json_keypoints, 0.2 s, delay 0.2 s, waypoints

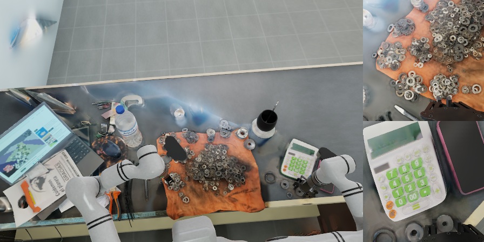R 219 -461 12, 0 0 -100, -76 -65 0, 41. L 325 79 89, 13 -9 -99, -86 -50 -7, 15. Camera 9 32 1128, 47 -3 -88, -12 -99 -2
{"right": {"points": [218.6, -460.5, 132.3, 241.9, -441.1, 12.3, 195.6, -480.4, 12.3]}, "left": {"points": [308.9, 89.7, 207.1, 309.9, 70.4, 87.4, 339.9, 87.9, 89.9]}}

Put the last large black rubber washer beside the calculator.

{"right": {"points": [240.9, -443.1, 172.3, 262.4, -421.1, 52.3, 219.4, -465.2, 52.3]}, "left": {"points": [309.9, 89.2, 206.1, 310.6, 69.8, 86.4, 341.4, 87.7, 89.0]}}
